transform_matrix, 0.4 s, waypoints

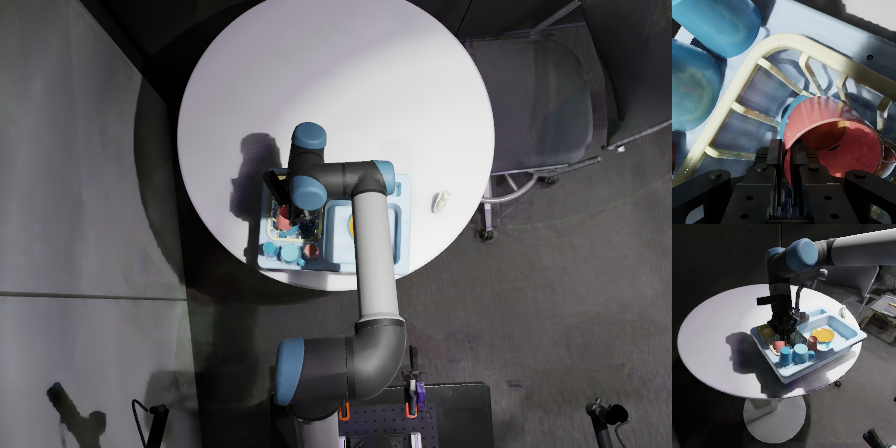R 640 188 106, -50 21 -84, 81 45 -37, 6. Camera 413 88 1475, 15 -1 -99, -5 -100 0
matrix: -0.300 0.814 -0.497 0.640 0.868 0.449 0.211 0.188 0.395 -0.368 -0.842 0.106; gripper: 0.006

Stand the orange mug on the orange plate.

matrix: -0.300 0.813 -0.499 0.640 0.868 0.449 0.211 0.188 0.396 -0.370 -0.841 0.136; gripper: 0.000
